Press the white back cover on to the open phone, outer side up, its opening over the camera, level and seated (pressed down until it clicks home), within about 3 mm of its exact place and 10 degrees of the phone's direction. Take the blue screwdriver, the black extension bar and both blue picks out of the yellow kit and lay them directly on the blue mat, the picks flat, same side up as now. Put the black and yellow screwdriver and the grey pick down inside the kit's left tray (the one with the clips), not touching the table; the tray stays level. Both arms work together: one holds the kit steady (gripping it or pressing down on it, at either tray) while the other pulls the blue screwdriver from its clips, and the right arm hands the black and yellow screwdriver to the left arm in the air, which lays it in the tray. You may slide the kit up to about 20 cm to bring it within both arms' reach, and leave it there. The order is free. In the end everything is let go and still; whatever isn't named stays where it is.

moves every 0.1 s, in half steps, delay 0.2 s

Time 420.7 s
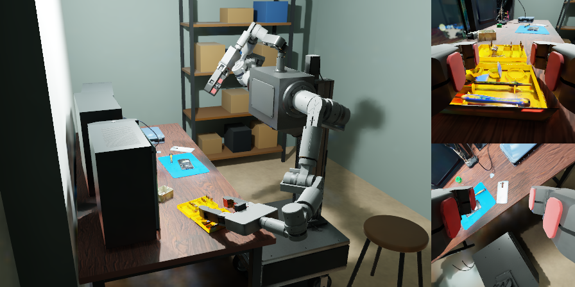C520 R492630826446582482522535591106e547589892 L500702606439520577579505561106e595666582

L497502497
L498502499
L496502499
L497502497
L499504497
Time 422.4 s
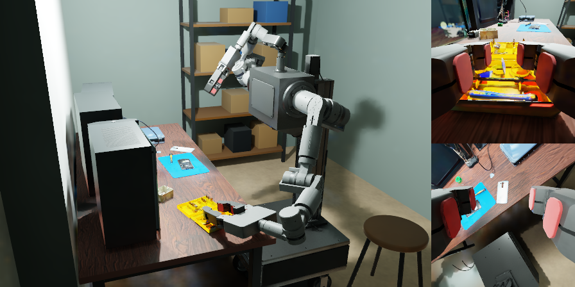C520 R492630826446582482522535591106e547589892 L499704605439520577579505561061e594663580

L503502499500500500490
L501502498500500500486
L501504498
hold
hold
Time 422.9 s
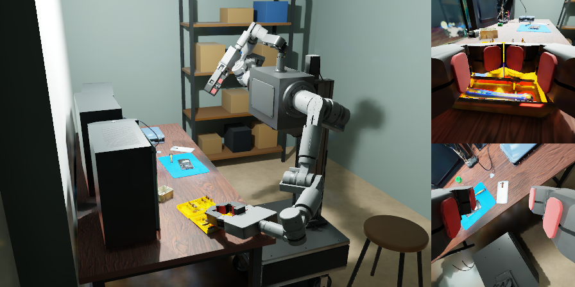C520 R492630826446582482522535591106e547589892 L499704604439520577579505561002e594663579

hold
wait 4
L499498502
L497494503
L498488506
L498482506
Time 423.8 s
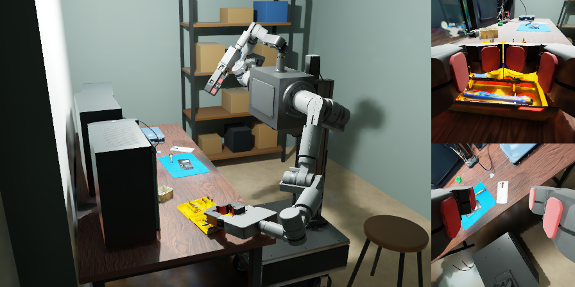C520 R492630826446582482522535591106e547589892 L499704604439521577579506561002e594663579

L499470504
L499460502
L499458504
L499458504
L499476502
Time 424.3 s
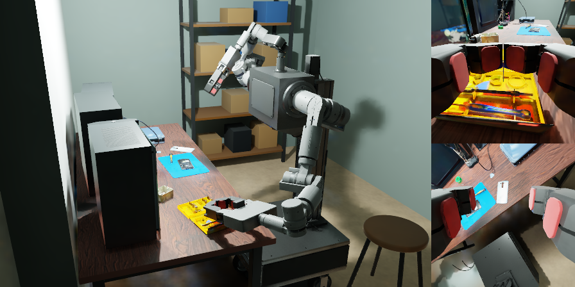C520 R492630826446582482522535591106e547589892 L498697604439521576579506561002e594665581

L502494501
hold
hold
hold
hold
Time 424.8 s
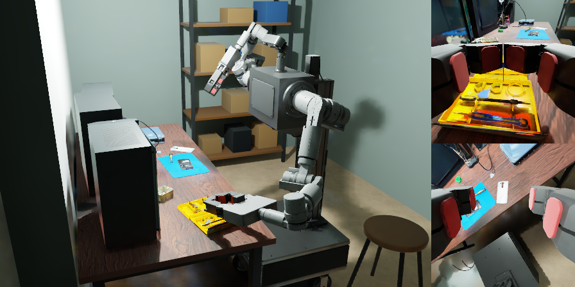C520 R492630826446582482522535591106e547589892 L498693605439521576579506561002e594665582

L498502506e497500501
L491506518499502497499e497506509
L482510536496502492499e496514522
L473508554497502490499e496524535
L468500569497502490499e497528544
L465486583498500493499e498530552
L466472592e500532558
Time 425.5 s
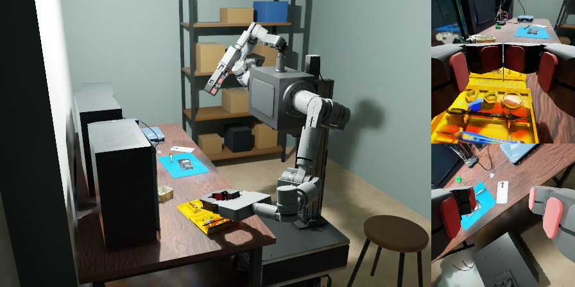C520 R492630826446582482522535591106e547589892 L494694614441525577580503560002e593669588

L468456599e499530559
L472440598504498501499e500524558
L479432590505498504499e501522554
L485434574507498505499e500516545
L492444557507498505499e502512535
